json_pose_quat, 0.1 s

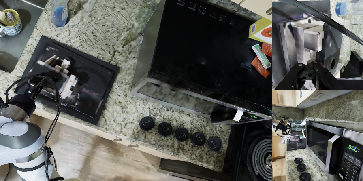R 679 311 120, 75 -35 -57, 49 -28 82, 57. Camera 452 208 1006, 21 -25 -95, -5 -97 24
{"arm": {"position": [0.679, 0.311, 0.120], "rotation": [0.386, 0.758, 0.457, 0.260], "gripper": 0.057}}

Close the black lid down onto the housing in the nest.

{"arm": {"position": [0.679, 0.310, 0.119], "rotation": [0.399, 0.750, 0.468, 0.244]}}
